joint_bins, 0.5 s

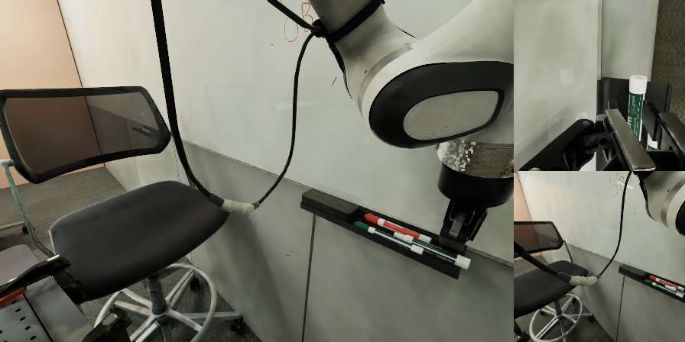R joints -31 42 -7 -96 32 155 -143, 606 -458 58, 36 -9 -93, -91 17 -37, 30. Camera 169 -375 306, 75 55 -38, 59 -81 -1

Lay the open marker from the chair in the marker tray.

129 106 124 115 123 120 130 84
